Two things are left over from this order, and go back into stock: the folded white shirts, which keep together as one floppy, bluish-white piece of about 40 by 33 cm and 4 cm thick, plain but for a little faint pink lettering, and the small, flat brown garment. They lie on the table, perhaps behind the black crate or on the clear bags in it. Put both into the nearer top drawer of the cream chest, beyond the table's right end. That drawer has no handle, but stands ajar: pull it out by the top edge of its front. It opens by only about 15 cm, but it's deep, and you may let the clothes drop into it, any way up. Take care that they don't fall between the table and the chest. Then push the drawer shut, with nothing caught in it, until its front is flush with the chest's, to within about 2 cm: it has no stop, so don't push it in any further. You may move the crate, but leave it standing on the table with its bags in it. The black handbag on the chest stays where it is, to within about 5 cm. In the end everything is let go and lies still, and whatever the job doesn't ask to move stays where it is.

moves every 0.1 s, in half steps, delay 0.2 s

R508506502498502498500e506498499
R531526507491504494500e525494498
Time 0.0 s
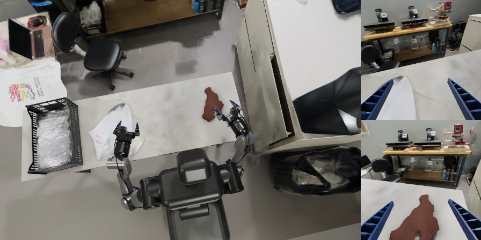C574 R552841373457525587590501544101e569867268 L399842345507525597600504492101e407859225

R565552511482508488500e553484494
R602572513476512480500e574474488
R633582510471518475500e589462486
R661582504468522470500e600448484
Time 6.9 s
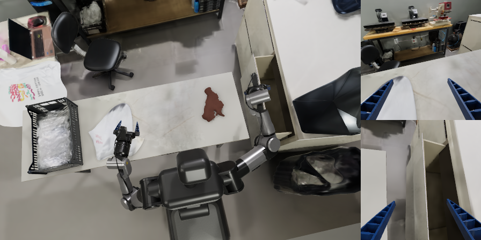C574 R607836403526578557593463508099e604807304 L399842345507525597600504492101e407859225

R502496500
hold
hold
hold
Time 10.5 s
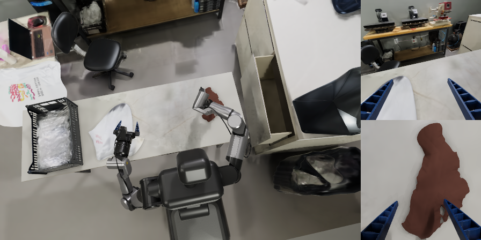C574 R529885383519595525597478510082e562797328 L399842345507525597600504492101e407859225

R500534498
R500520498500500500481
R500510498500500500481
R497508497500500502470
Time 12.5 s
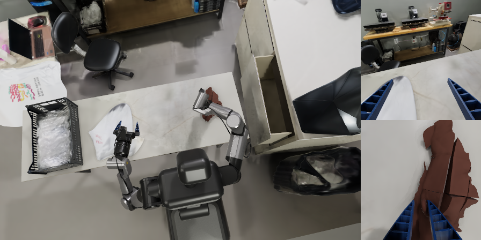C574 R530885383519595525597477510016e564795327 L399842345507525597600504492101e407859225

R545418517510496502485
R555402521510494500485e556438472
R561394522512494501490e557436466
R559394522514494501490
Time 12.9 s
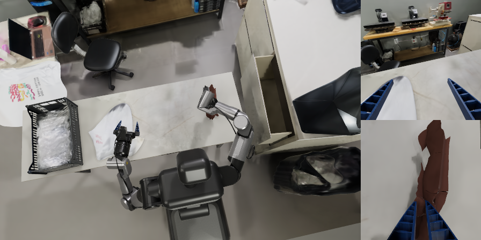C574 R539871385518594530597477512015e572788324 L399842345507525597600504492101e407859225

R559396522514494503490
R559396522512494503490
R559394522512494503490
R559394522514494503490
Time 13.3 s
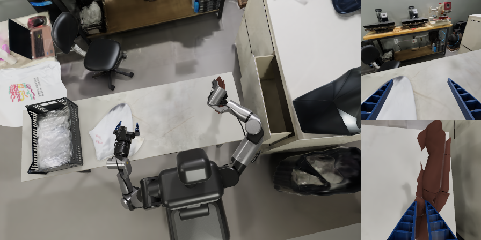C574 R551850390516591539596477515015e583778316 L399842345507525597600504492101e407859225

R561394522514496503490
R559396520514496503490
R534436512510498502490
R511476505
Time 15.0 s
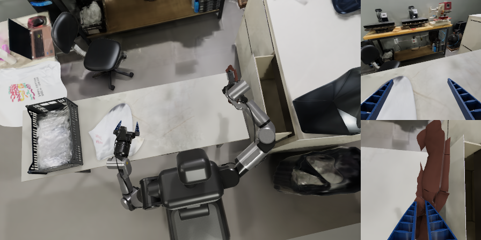C574 R568832394505589544596483523014e595776307 L399842345507525597600504492101e407859225

R586562491492498517490e540540476
R603556491494498515490e540536470
R620550488499500514490e541532464
R635538484506504510490e541524456
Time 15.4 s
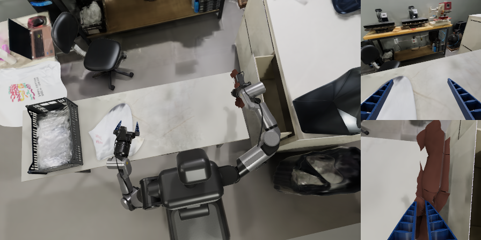C574 R583843393492592539595495529014e602783302 L399842345507525597600504492101e407859225

R646526480509504504490e538516451
R651512475511504498490e531508454
R652498473514506493490e526500457
R646486472515506489490e520492457
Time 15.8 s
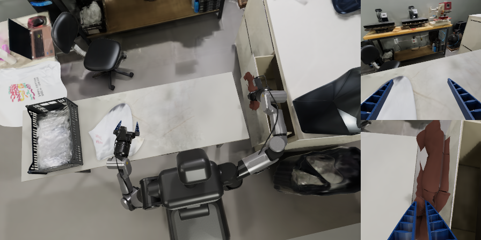C574 R610847390489588545595497530014e609786294 L399842345507525597600504492101e407859225

R634478471514504485490e514488466
R616470475512504482490e511488472
R593470478510504484490e507488479
R570474483507502489490e503490486
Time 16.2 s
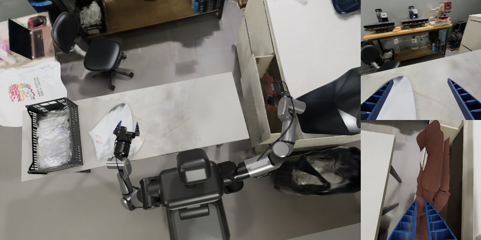C574 R636842385498584555595484528014e612785288 L399842345507525597600504492101e407859225

R544486487504502493490e502496492
R517494496e501498496
R504500499
hold
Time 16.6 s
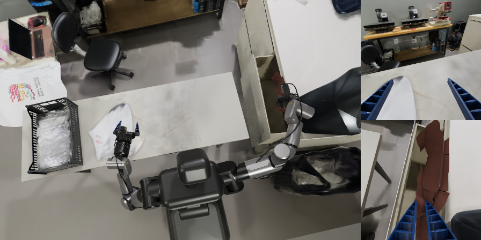C574 R645839383503581558594477527014e613783285 L399842345507525597600504492101e407859225

hold
hold
hold
hold
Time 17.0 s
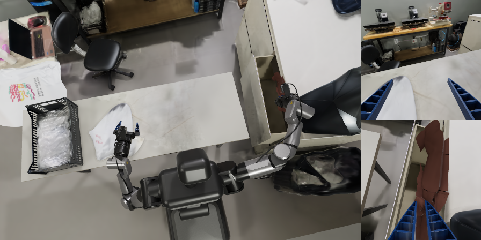C574 R646839383503582558594477527014e613783285 L399842345507525597600504492101e407859225

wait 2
R500516498
R500530498
R501540496
R500538498
R498538498
R498540498
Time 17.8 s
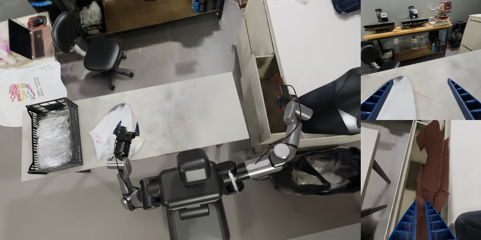C574 R646845383504581558594477526014e613784285 L399842345507525597600504492101e407859225

R498526498498498500537
R498512498498498500537
R500500500500500500528
R500500500500500500508
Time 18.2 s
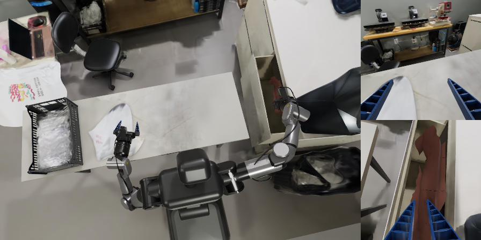C574 R646850383503582558594477527041e614785285 L399842345507525597600504492101e407859225

hold
hold
hold
R500464500500500500540
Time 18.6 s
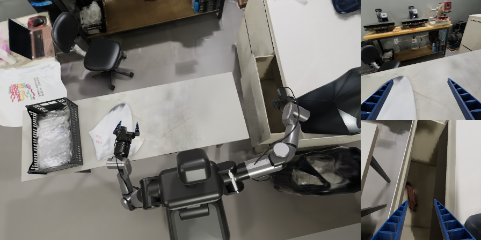C574 R646850383503582558594477527048e614785285 L399842345507525597600504492101e407859225

R500430500500500500540
R501440506504500501538
R499476506504500501519
R498500500500500500508
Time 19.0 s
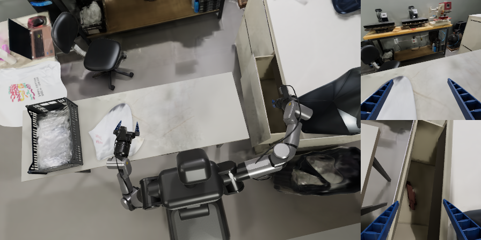C574 R646841383503582558594477527093e613784285 L399842345507525597600504492101e407859225

hold
hold
hold
hold
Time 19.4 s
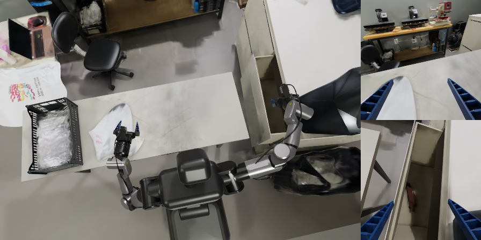C574 R646841383503582558594477527100e613784285 L399842345507525597600504492101e406858224

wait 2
L495508495497500503500e495496495
L479530483487502511500e484484482
L456560461474506525500e467464464
L434582440463508535500e455444447
L420592418454512541500e446426438
L413592398447518545500e442406438
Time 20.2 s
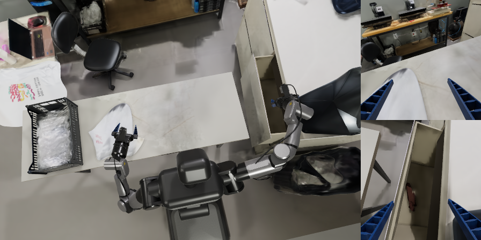C574 R646841383503582558594477527100e613783285 L392851338505541591597519486101e401851219

L409580385444524547500e443392444
L413566378441528544500e449380455
L423546380442532540500e453376473
L435528389443536534500e460376489
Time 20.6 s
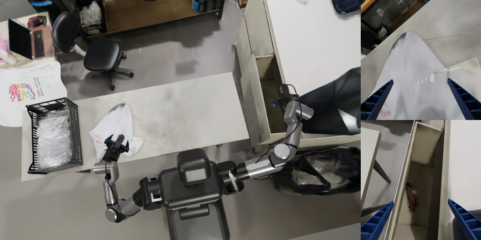C574 R646841383503582558594477527100e613783285 L375868316501573568582538458101e390832210

L447516400447536527500e468386505
L460506417454534520500e476400515
L474502436462528514500e483418521
L484500455469522509500e487440522
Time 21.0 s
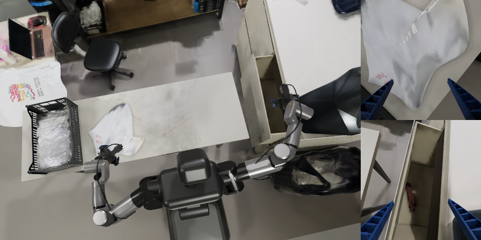C574 R646841383503582558594477527100e613783285 L365871296498593537558532425101e383810209

L490498473482514506500e493466515
L495500487493504503500e499486504
L499502494
hold
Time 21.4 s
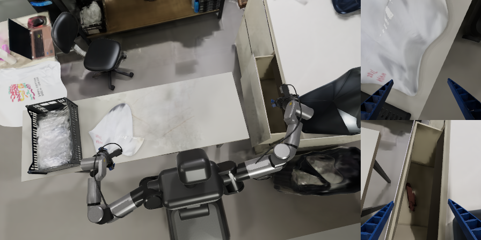C574 R646841383503582558594477527100e613783285 L362871290496597524548523415101e381801211

hold
hold
L498520498500500500475
L495540497500498500475
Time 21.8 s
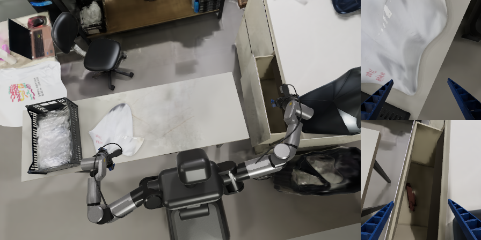C574 R646841383503582558594477527100e613783285 L362871290496597524548523415101e381801211

L494550492498496500460
L493550494498496500472e496490507
L494548499500498500473e496490509
L495552493498498500485
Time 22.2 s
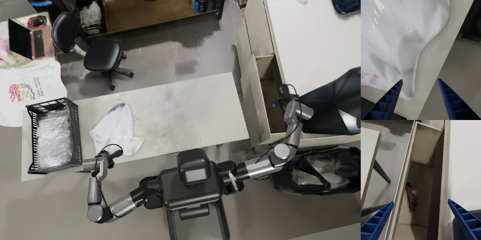C574 R646841383503582558594477527100e613783285 L361880291496597525549524416053e381801212

L497546493498498500492
L500538500
L499528504
L500524502
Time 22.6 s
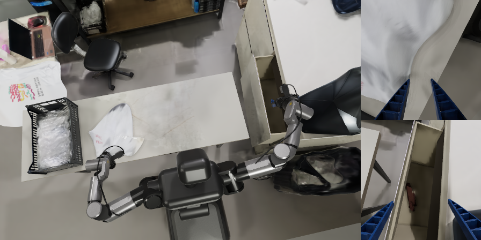C574 R646841383503582558594477527100e613783285 L361889289496597524551522417038e380800213

L500516500500500500485
L500508498498500500485
L503504497498500498491
L503504495
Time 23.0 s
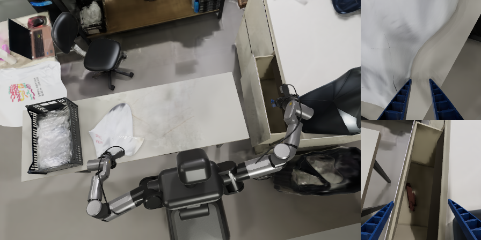C574 R646841383503582558594477527100e613783285 L360891290495597525550524417026e380800214

L503504495
L503504495
L503504495
L503504495498500500484
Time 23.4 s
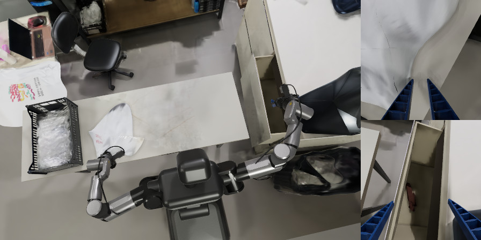C574 R646841383503582558594477527100e613783285 L360891290496597525550524417025e379800215

L503504495498500500484
L504506493498500500491
L504506493498500498495
L504506493
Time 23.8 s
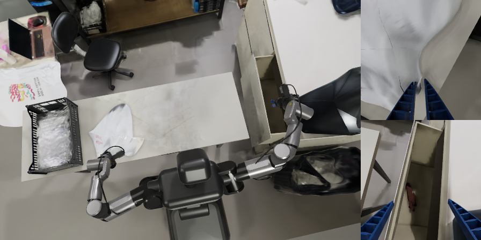C574 R646841383503582558594477527100e613783285 L360891291495597525550524417014e379800215

L503504495
L503504495498498500487
L503504495
L503504495
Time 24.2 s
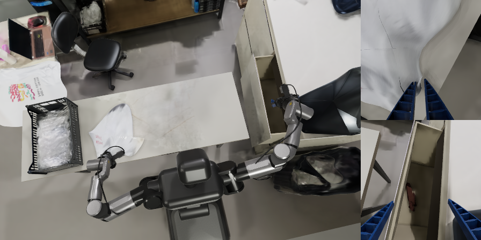C574 R646841383503582558594477527100e613783285 L360891290495597525550524417014e380801215

L503504495
L503504495
L503494495
L503482495
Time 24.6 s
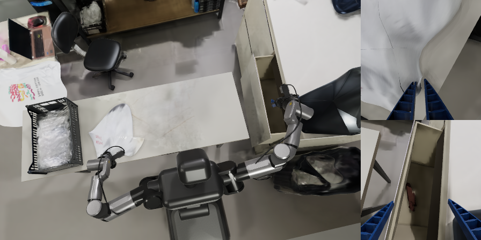C574 R646841383503582558594477527100e613783285 L360891290495597525550524417014e380800214

L500472498
L498468502
L498458502
L498450502
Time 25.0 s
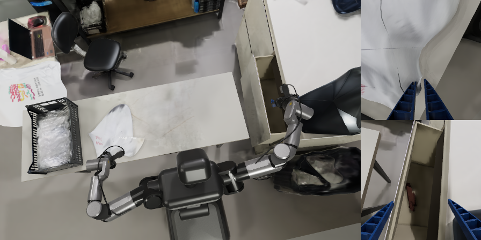C574 R646841383503582558594477527100e613783285 L361887289496597524550522417013e380800213

L497468505
L497488505
L498496502
L498498502
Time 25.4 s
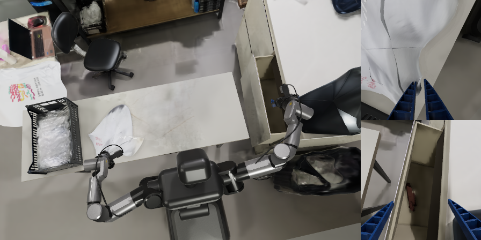C574 R646841383503582558594477527100e613783285 L361881289496597523550522417013e381799212

hold
L497498503
L499498504
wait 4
L500458516511510505490
L502416529522520511490
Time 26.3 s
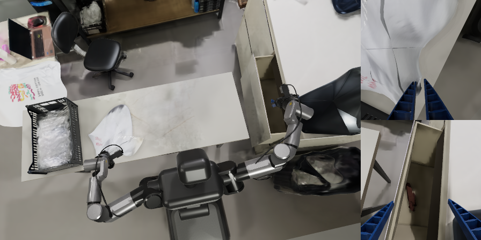C574 R646841383503582558594477527100e613783285 L361881289496597524550523417013e381800211

L500398535528522513490
L501400533528524513490
L504398536528522513490
L509396541530522513491e511500480
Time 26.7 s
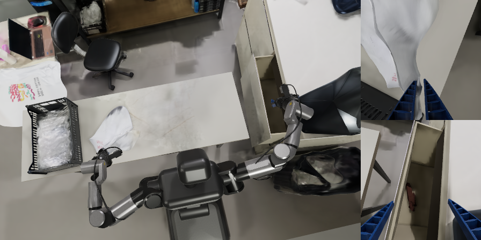C574 R646841383503582558594477527100e613783285 L361862296493591541534541415010e383802206

L515392551530524513491e506494491
L518396547528522511491
L527398553527522508491
L533396561527520506491
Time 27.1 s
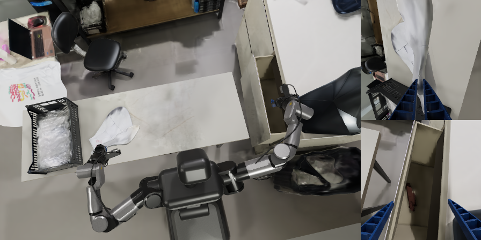C574 R646841383503582558594477527100e613783285 L364842305494580559516559421010e384803204

L542400569523518505491
L547404572524516503492e484470535
L556412577522516501492
L559420575518514500492
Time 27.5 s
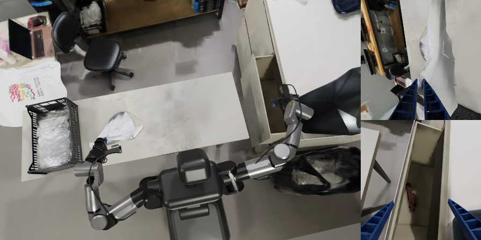C574 R646841383503582558594477527100e613783285 L372822318500569572504572431010e382800209

L563422576516512500492
L563420576517512498492
L565422576515512497492
L563422576515512497492
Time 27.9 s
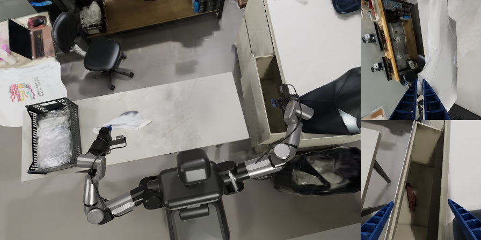C574 R646841383503582558594477527100e613783285 L384808333507561579499579439010e379791218

L565422576517512498492
L563420574517512498492
L563422574517512498492
L563420576517510498492
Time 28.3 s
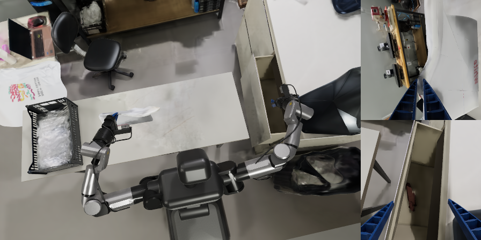C574 R646841383503582558594477527100e613783285 L397794348515553583496585447010e379781230

L563420574517510498492
L565418574517512498492
L563418574517512496492
L561420575517510496492
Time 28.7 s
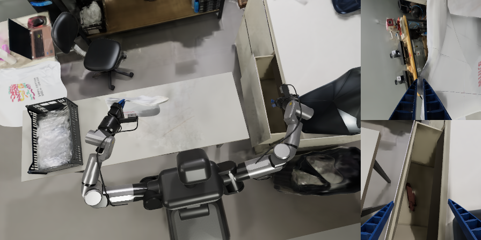C574 R646841383503582558594477527100e613783285 L411779363523544587493590457010e383771242

L559424575515510497492
L559422573515510497492
L561420574517510496492
L561420574517510496492
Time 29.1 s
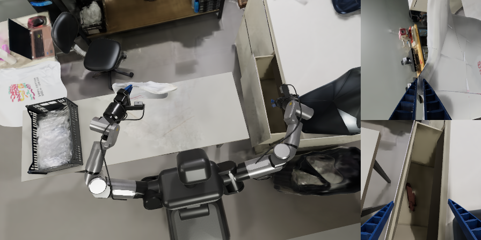C574 R646841383503582558594477527100e613783285 L424765378531535589491594466010e391762255

L561420574515510495492
L559420575516510493492
L559420573516510493492
L559422573515510495492
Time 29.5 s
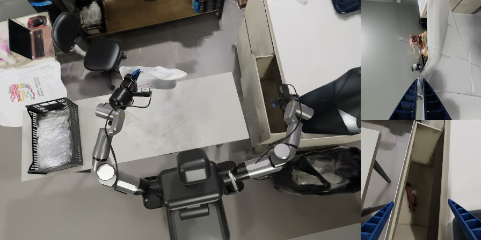C574 R646841383503582558594477527100e613783285 L437750394539525589491597477009e401759271

L533450543511506496492
L508478512505500495492
L490490500
L492488498
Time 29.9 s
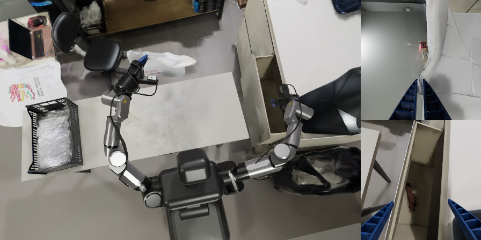C574 R646841383503582558594477527100e613783285 L445742403543519588491598483009e411759282

L494486499
L496486499
L496488499
L498492498
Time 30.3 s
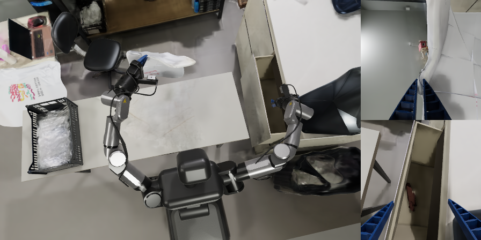C574 R646841383503582558594477527100e613783285 L445742403543518589492598484009e411760282

L498492498
L502494498
L502496498
hold
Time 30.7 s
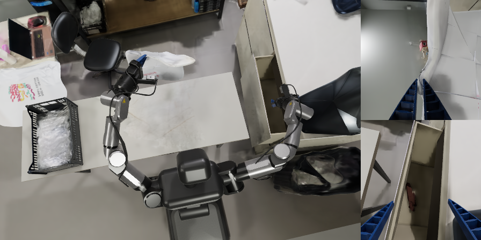C574 R646841383503582558594477527100e613783285 L444741403543518589492598484009e411760282

hold
hold
hold
hold
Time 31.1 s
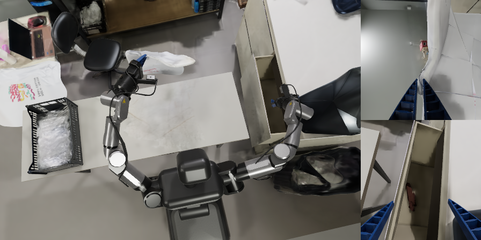C574 R646841383503582558594477527100e613783285 L444741403543518589492598484009e411759282

hold
hold
hold
hold
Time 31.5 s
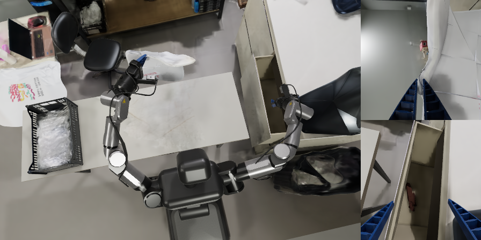C574 R646841383503582558594477527100e613783285 L444741403543518589492598484009e411759282

hold
hold
hold
hold
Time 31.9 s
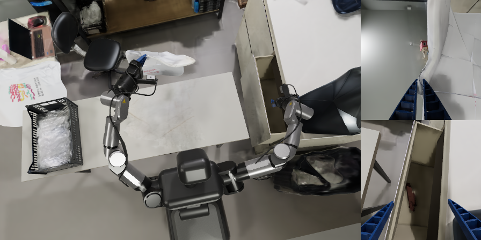C574 R646841383503582558594477527100e613783285 L444741403543518589492598484009e411759282

hold
hold
hold
hold
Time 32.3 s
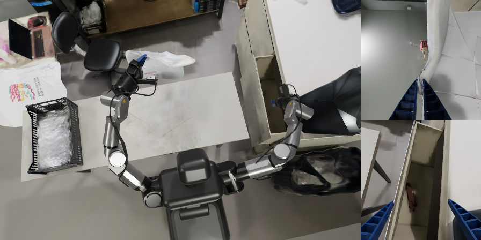C574 R646841383503582558594477527100e613783285 L444741403543518589492598484009e411759282

hold
hold
hold
hold
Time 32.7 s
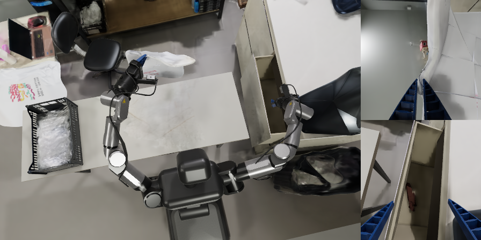C574 R646841383503582558594477527100e613783285 L444741403543518589492598484009e411759282

hold
hold
hold
hold
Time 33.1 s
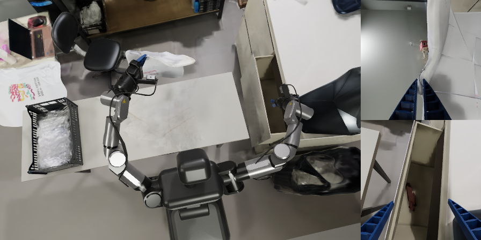C574 R646841383503582558594477527100e613783285 L444741403543518589492598484009e411759282

hold
hold
hold
hold
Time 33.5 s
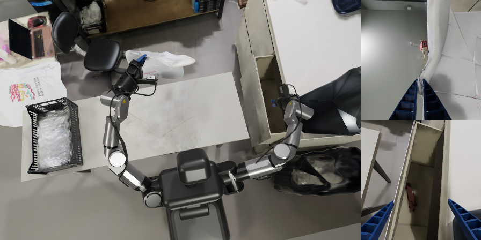C574 R646841383503582558594477527100e613783285 L444741403543518589492598484009e411759282

hold
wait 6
L517500489500508500492
L532500479500516500492
L536504476498518498492
